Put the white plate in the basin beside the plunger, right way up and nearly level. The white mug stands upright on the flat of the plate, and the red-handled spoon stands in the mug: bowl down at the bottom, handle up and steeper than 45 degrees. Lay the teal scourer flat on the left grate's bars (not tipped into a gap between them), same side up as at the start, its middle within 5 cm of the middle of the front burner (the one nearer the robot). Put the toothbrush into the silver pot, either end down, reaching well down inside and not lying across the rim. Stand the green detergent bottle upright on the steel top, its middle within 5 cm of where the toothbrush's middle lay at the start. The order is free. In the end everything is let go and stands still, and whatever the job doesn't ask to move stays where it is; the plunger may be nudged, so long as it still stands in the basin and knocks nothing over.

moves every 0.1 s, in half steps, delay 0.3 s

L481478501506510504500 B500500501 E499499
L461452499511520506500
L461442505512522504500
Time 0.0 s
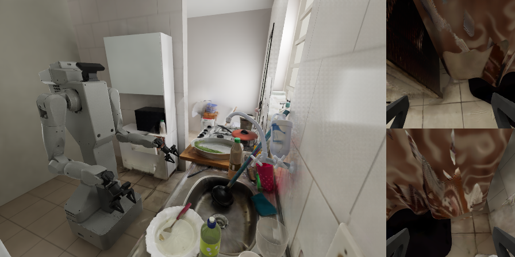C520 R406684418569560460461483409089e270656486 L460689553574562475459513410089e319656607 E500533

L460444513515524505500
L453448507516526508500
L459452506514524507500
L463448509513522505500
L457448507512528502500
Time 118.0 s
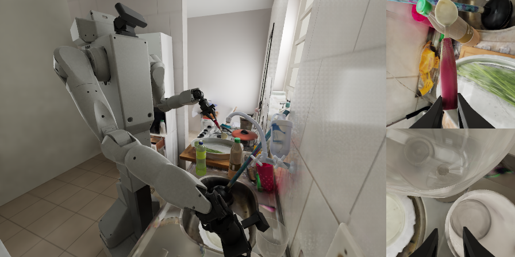C520 R534631326553585503505500400027e424573396 L532579488549571450420560506015e432576587 E524558

R506506492
R505504496
R503500497
R502496499
R502496499
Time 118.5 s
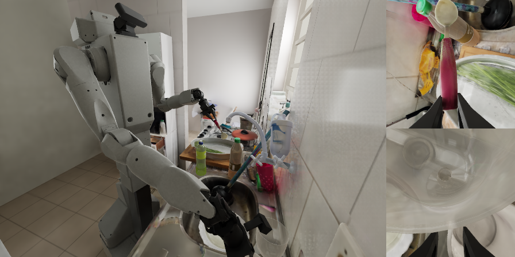C520 R536635327552585503505500400027e425571394 L532579488549571450420560506015e432576587 E524558

R501496498
R501496498
R499496498
R500496500
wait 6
R500496500500500500473
R500496500500500500473
R500496500502500499487
R500498500500500500491
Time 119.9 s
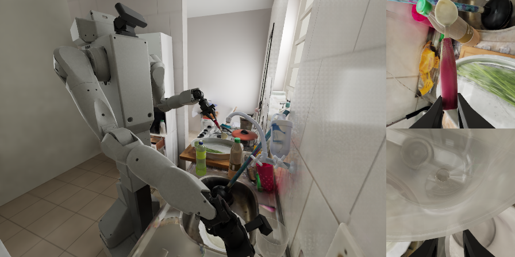C520 R536635326553585503505500400020e426570394 L532579488549571450420560506015e432576587 E524558

R500496500500500500491
R500496500500498500491
R484482515
R466466533500494500491
R463458549499488498491
R460472552498484501491
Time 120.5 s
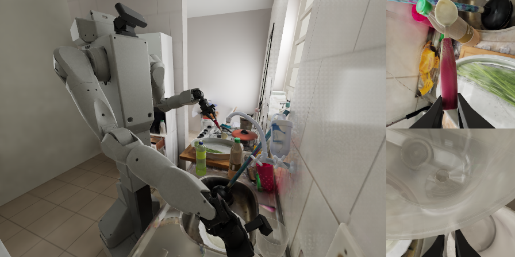C520 R536634327553585503505501400010e425571394 L532579488549571450420560506015e432576587 E524558

R471480530498488501491
R482486537498484499491
R494474548497478497491
R496472547497478497491
R496486554497480497491e471514501
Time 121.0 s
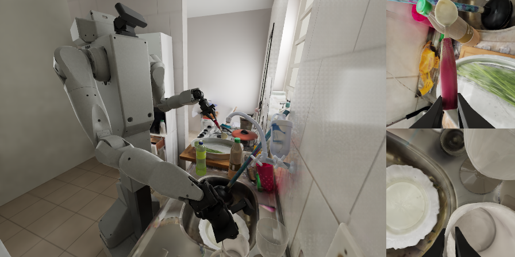C520 R527631340550586511516503401010e414582399 L532579488549571450420560506015e432576587 E524558

R494490562497480497491e470514505
R493490552499484498491
R494492550499488498491
R499488559498486499491
R501484556498486499491
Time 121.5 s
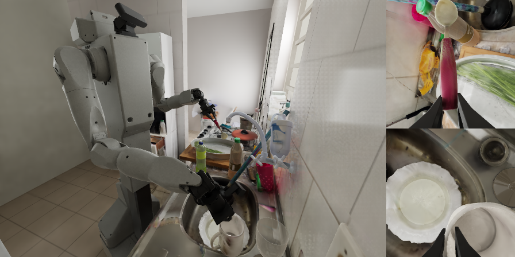C520 R526629355549585520534502406010e407586401 L532579488549571450420560506015e432576587 E524558

R502490560499486498491
R504490566499486496491
R503488558499488496491
R502496560499488498491
R504504568499488498491
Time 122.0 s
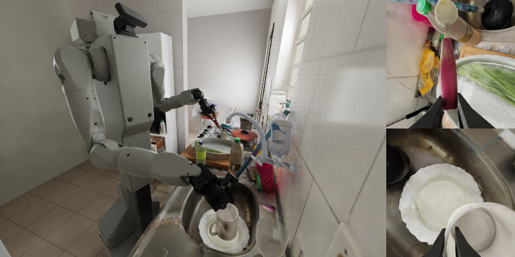C520 R525629368546585524544502410010e403589404 L532579488549571450420560506015e432576587 E524558

R504502555499490498491
R505520542499492498491
R506532525499494498491
R505536517
R502520514e494498494
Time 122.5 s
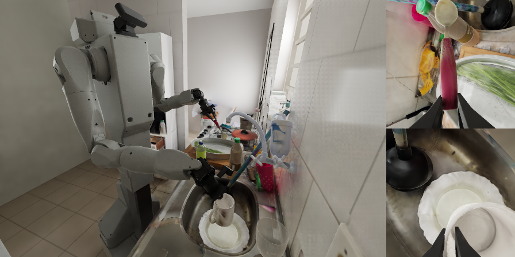C520 R524632383543585529552502415010e401591409 L532579488549571450420560506015e432576587 E524558

R505514509e494496487
R505510496
R505510484
R507504489
R508502493
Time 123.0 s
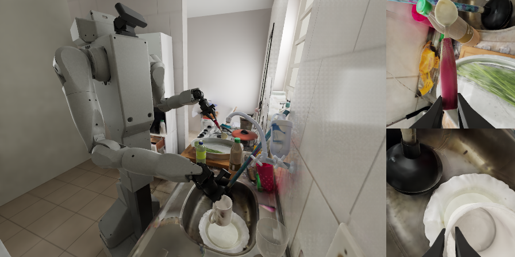C520 R524641388542585531554503416010e400592411 L532579488549571450420560506015e432576587 E524558

R507500496
R510498497
R510500499e500494487
R508500500e500494485
R507492496
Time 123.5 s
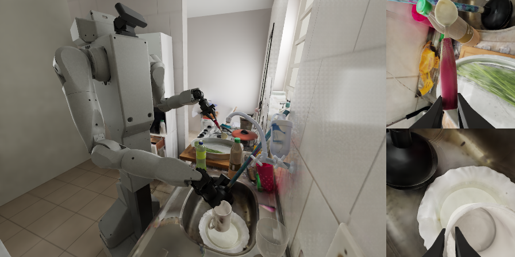C520 R523646386542586529554502416010e400592411 L532579488549571450420560506015e432576587 E524558

R507486488
R507484489
R508484491
R506486494
R506488498
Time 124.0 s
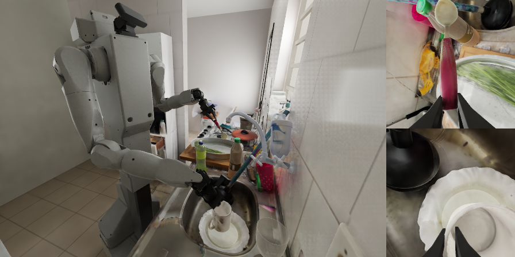C520 R524648388542585530554503416010e400592410 L532579488549571450420560506015e432576587 E524558

R504492499
R502496499
hold
hold
hold
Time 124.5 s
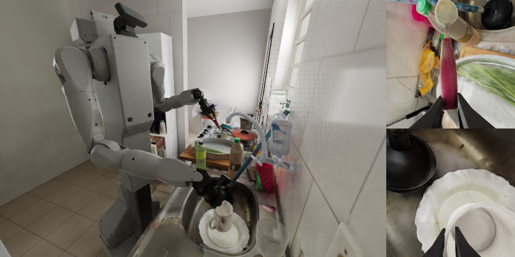C520 R525646387543585529554502416010e400592409 L532579488549571450420560506015e432576587 E524558

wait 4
R503520497
R506536494
R507534496
R503528503
R506520506
R507516504
R507512502e505492488
R505510503e502492485
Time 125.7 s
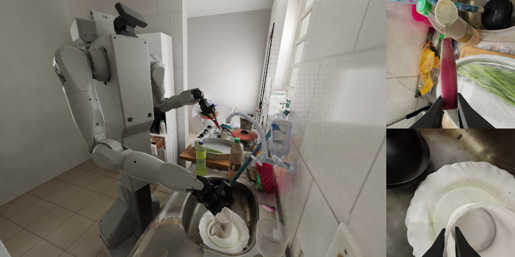C520 R525654385543585529554502416010e402591409 L532579488549571450420560506015e432576587 E524558

R502510499
R498512492
R498514499
R499510502
R499504502
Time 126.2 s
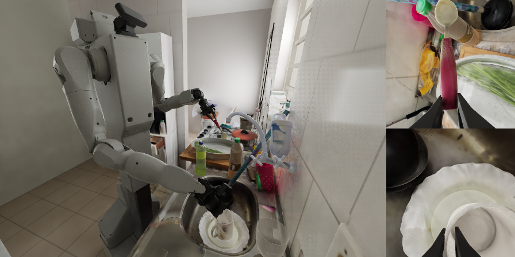C520 R527658385544585529554501416010e404590408 L532579488549571450420560506015e432576587 E524558

hold
R502496501
R503496503
R501496504
R501496504
R501496504
R501496502
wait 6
R500498500500498500518
R500498500500498500518
R500498500500500500515
R496502499
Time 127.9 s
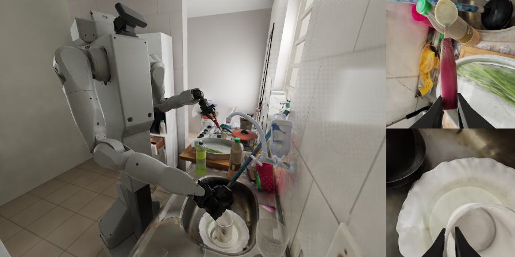C520 R526660385543585529554501416011e404590408 L532579488549571450420560506015e432576587 E524558

R493506504
R494506502
R496502501
R491470497 L490498486501506491490
R488440493 L477502472501512483490
R488420487 L466504464500516481490
R487452485 L472506477500510492490
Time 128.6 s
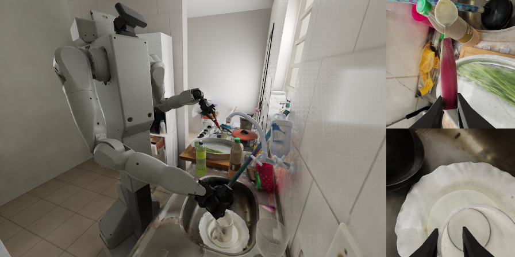C520 R527658385544585529554501416026e404589407 L533579488551570450421561506015e431576587 E524558

R480456483499500498500 L480502481501508489490
R466452485504500499500 L477502472499512484490e471500494
R458442479506500498500 L471502467500516479490e465498494
R473462481 L475506479500510492490
R463474476507502496500 L480502481501508489490
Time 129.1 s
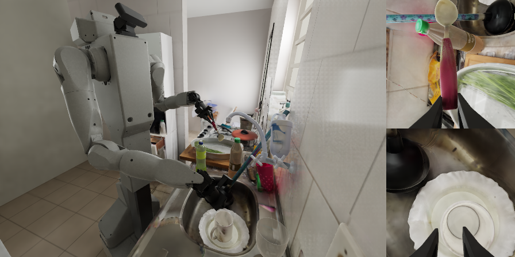C520 R525643383545584530554501416026e399590404 L528580481555563445432572514015e427575588 E524558

R448472474514500491500 L477500474499512484490
R430476476518500490500 L470502465500516479490e475492501
R448492474507502496500 L475508478501512491490e477498494
R451492475509500495500e455502484 L485502477503508489490
R448480480514498491500e452502486 L482500468502512485490
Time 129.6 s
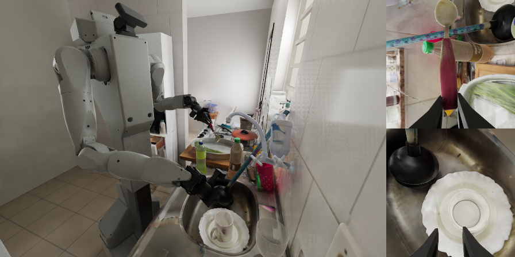C520 R517632379550578538555505416026e391592401 L522580474557555439445581521015e421575587 E524558

R437470471517498488500 L476500457502516480490
R448490468509502495500 L484500474502510487490
R449492478507500496500 L493502469507508488490e518508490
R444484482510500493500 L494502454510510484490e537516483
R432480475512500492500 L494498439511514482490
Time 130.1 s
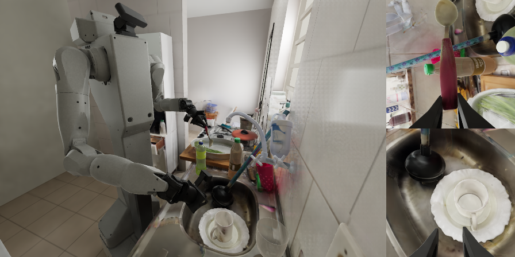C520 R504626371556569545555510417026e379594399 L516582467557549434457586528015e420574587 E524558

R450492473505502496500 L501494462507510488490
R451490475503502497500 L513494460512504490490
R445480477505500494500 L517498447518502490490
R432476477506500494500 L521496431519506488490
R451492477 L524482449511504488490e573524457
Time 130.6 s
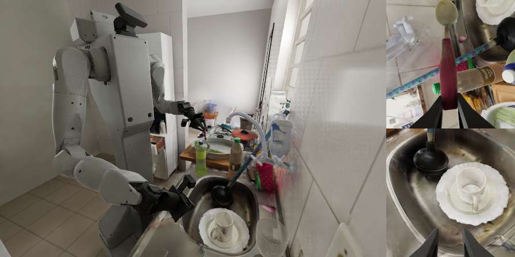C520 R492624364560563549554513417026e369595397 L514583457557548433470588537015e428578584 E524558

R476502489 L519484473506502492490e543510476
R470494490499500498500 L519490473509500495490
R475490495 L512502477512498498490
R455486484497502499500 L522494464511498496490
R466490483 L525486472509498495490
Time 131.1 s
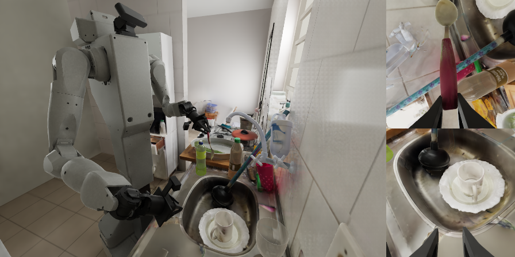C520 R482620360563559550554514417026e361595397 L517583447559552438476585547015e442584575 E524558

R451490477498504499500 L531486465511498495490
R469490487 L520492471510498497490
R480496496e475492493 L511494480506500498490
R467492487496502499500e460488491 L520492477510498497490
R469492482496504499500 L516494478510498499490
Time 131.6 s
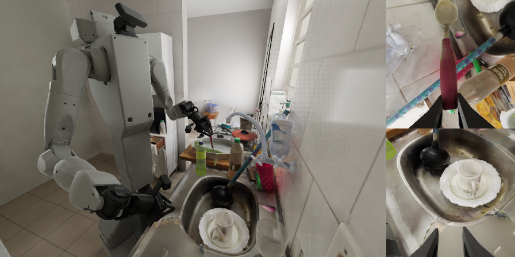C520 R475617357565558549553511416026e355595397 L521584440560558445476579556015e451588566 E524558

R450488473494506500500 L525492465512496498490
R468490483494504500500 L518488471510498497490
R456490484494504500500 L524490463512498498490
R469492487 L519492473508498500490
R479494492 L513494481
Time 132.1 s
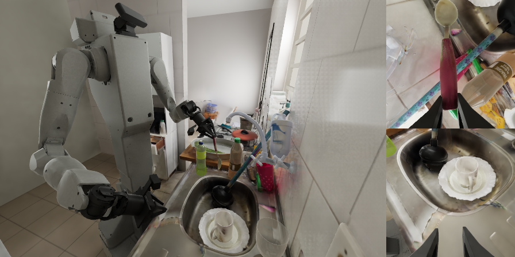C520 R468615354567559546551508414026e348594397 L525585435562562452475574563015e459591558 E524558

R468490483494502500500 L517494472511498497490
R446482473491504499500 L521502458522498497490
R427480468489506499500 L527498437524498497490
R449492476492506500500 L528482454511498495490
R478500496 L523488451515500493490
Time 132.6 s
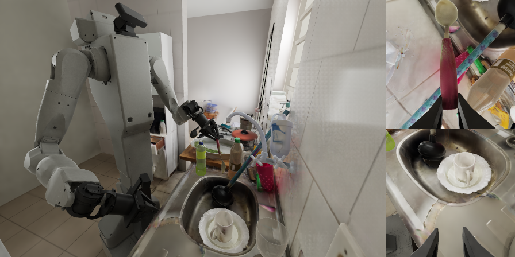C520 R461613351568560542549504413026e342593397 L528586430562567460474566570015e466592547 E524558

R497500505 L514508442525502494490
R501496504 L512512444524502497490
R499494498 L511496434520504496490
R499494498 L507502435527506492490
R499494498 L509508447523504493490
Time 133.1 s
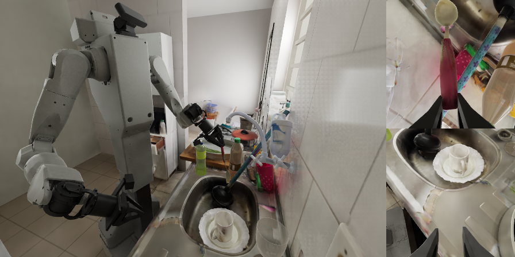C520 R452612347570562537546501411026e334592399 L531589417564572473477552582015e475593529 E524558

R499496498 L494508441520506496490
L489514438525510494490
L493518450522508495490
L483512445519510494490e483498438
L481516445525512492490e476500434
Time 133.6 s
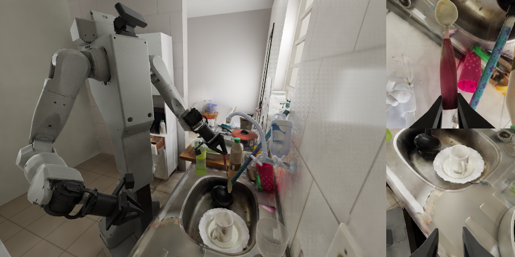C520 R452612347570561537546501411026e334592399 L532592403567573484483535592015e480591512 E524558

L480522450522510495490
L475520445520510496490
L480516450521510494490
L487516452519510494490e477494444
L491504469510506497490e468502464
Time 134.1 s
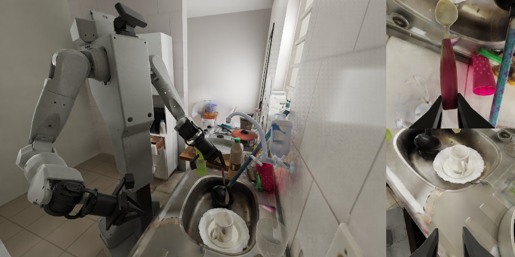C520 R452612347570561537546500411026e334592399 L527599390569572492494517598015e477591498 E524558

L484504474508504500490
L484512476510506499490
L493512477511504496490
L495504478510504497490e471500473
L494496479506504498490e463502474
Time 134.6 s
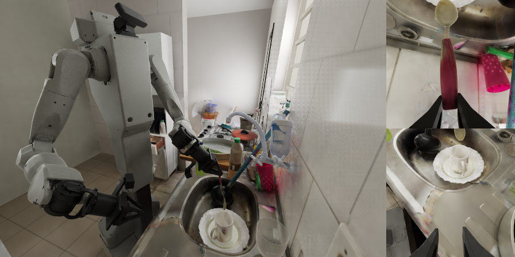C520 R452612347570561537546500411026e334592399 L523602382571570496501505600015e473590488 E524558

L486500481504504501490
L487508485
L497510490506502498490
L496506489506502498490e472500484
L495500489e466502485
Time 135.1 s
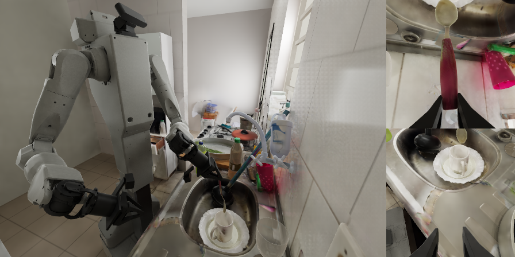C520 R452612347570561537546500411026e334592399 L522603377572569498504498600015e468590482 E524558

L488496489
L493500496
L501502502
hold
hold
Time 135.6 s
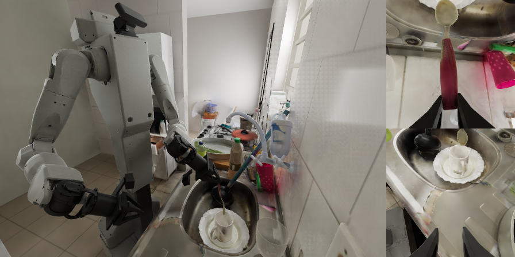C520 R452612347570561537546500411026e334592399 L521605375573568500505495600015e464591480 E524558

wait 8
L499524502
L497554505
L503572510
L505576509
L504542505
L504532501
L504530499
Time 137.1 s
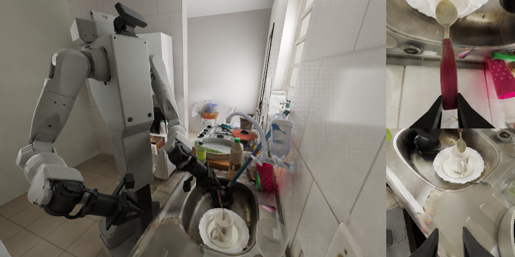C520 R452612347570561537546500411026e334592399 L522615376572569499506495600015e463592482 E524558

L506536498
L502520499
L501514498
L501512498e513494500
L499514496e513492500
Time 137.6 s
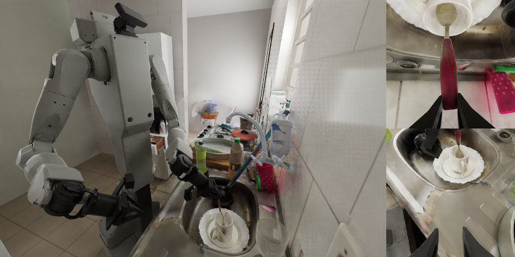C520 R452612347570561537546500411026e334592399 L523626377572569500505494600015e463592483 E524558

L504512499
L508506498
L508506498
L506506498
L506506498
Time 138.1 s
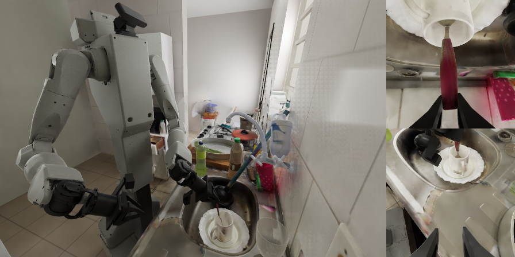C520 R452612347570561537546500411026e334592399 L521631376572569500506494600015e464592483 E524558

L503498497
L501494498
L501492496
L501492498
L501490496
